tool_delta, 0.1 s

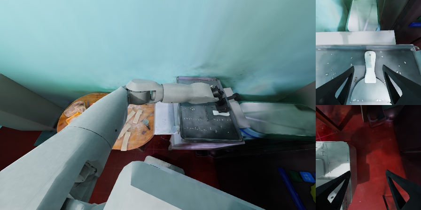R 398 1157 -240, 12 94 33, 94 0 -34, 89. L 469 588 343, 70 71 -3, -4 0 -100, 71. Base. Head 18 58. Camera 922, -1 85 53, 100 1 0

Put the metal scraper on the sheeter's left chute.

R500500500500500500499 L497502504500500500501 B500500500
